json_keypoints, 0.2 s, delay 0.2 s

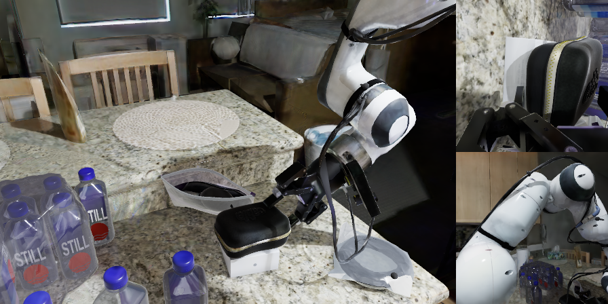R 485 40 87, 7 84 -53, 5 53 85, 80. Camera 24 405 541, 77 -43 -47, -48 -88 0
{"arm": {"points": [476.4, -61.5, 151.3, 482.8, 13.2, 45.2, 487.5, 66.1, 129.7]}}

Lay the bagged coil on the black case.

{"arm": {"points": [473.9, -62.4, 155.2, 480.2, 11.4, 48.3, 485.1, 65.2, 132.6]}}
